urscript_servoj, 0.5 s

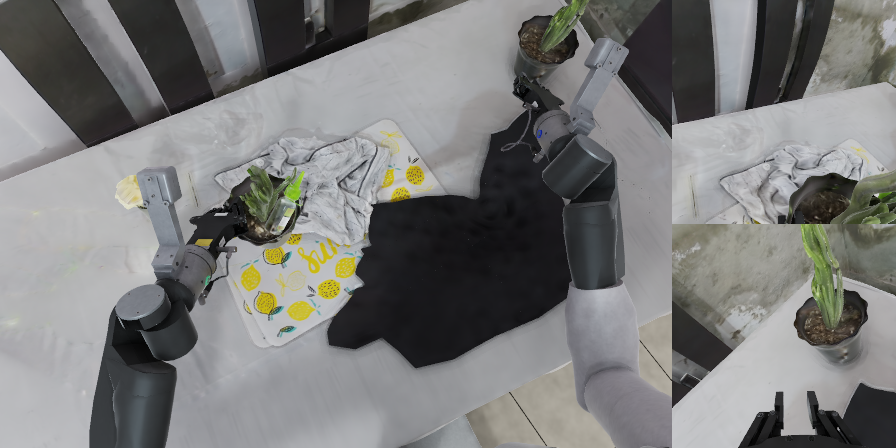R joints 12 18 18 -98 57 40 -42, 558 -475 164, 79 -36 -50, -58 -71 -41, 22. L joints -32 37 34 -102 -73 48 15, 553 84 176, 65 -52 -56, -46 -85 26, 8. Camera 194 68 973, 31 -14 -94, -42 -91 0
servoj([0.2075, 0.3142, 0.3073, -1.7158, 0.9905, 0.6988, -0.7252]) # right
rq_move(177) # right
servoj([-0.5516, 0.6468, 0.5947, -1.7815, -1.2722, 0.8339, 0.2642]) # left
rq_move(227) # left

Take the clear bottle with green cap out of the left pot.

servoj([-0.0098, 0.2162, 0.3037, -2.0387, 1.1380, 0.7828, -0.5876]) # right
rq_move(174) # right
rq_move(255) # left
